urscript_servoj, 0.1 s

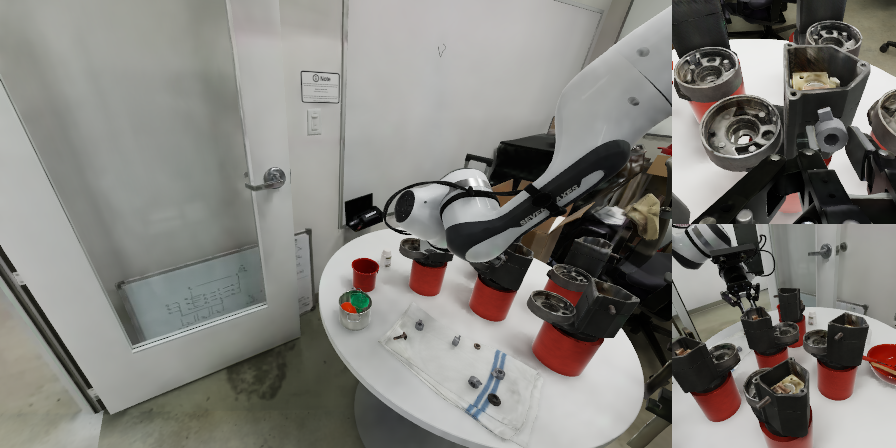R joints 27 59 -8 -82 -35 94 -32, 553 39 218, -30 -81 -50, -93 35 -1, 23. Camera 333 716 607, 71 -53 -46, -59 -81 2
servoj([0.4766, 1.0335, -0.1310, -1.4233, -0.6034, 1.6440, -0.5501])
rq_move(184)

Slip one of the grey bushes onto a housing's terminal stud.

servoj([0.5126, 1.2089, -0.1652, -1.2253, -0.6382, 1.4567, -0.5676])
rq_move(255)
